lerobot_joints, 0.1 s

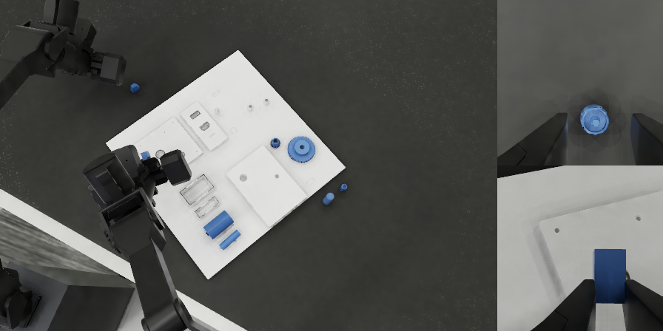R joints 51 110 71 -8 17 3, 351 109 83, 64 33 -69, 59 -79 17, 9. L joints 8 131 109 -46 0 1, 527 323 48, 37 6 -93, 12 -99 -2, 25. Camera 185 -180 897, 27 11 -96, 34 -94 -1
{"right_j1.pos": 51.5, "right_j2.pos": 110.0, "right_j3.pos": 71.2, "right_j4.pos": -7.6, "right_j5.pos": 17.1, "right_j6.pos": 3.2, "right_grip.pos": 10, "left_j1.pos": 7.8, "left_j2.pos": 131.3, "left_j3.pos": 109.0, "left_j4.pos": -46.0, "left_j5.pos": -0.4, "left_j6.pos": 1.1, "left_grip.pos": 29}

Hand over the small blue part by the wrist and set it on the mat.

{"right_j1.pos": 51.5, "right_j2.pos": 110.0, "right_j3.pos": 71.2, "right_j4.pos": -7.5, "right_j5.pos": 17.1, "right_j6.pos": 3.3, "right_grip.pos": 4, "left_j1.pos": 7.5, "left_j2.pos": 131.2, "left_j3.pos": 109.2, "left_j4.pos": -47.0, "left_j5.pos": 0.0, "left_j6.pos": 0.2, "left_grip.pos": 29}
